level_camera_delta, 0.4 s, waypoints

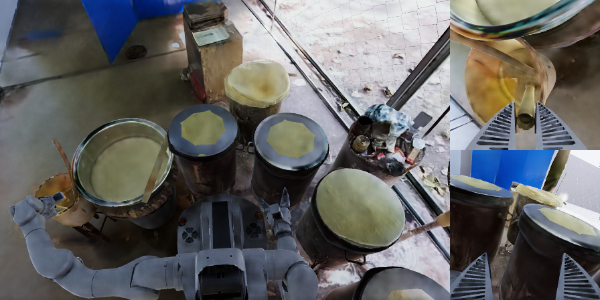R 205 1127 512, -5 36 93, 93 -31 17, 119. L -892 1215 483, -31 89 34, 58 46 -67, 34. Camera 1504, -2 83 56, 100 2 0

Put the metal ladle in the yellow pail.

R500500500500500500499 L496511528504503500486
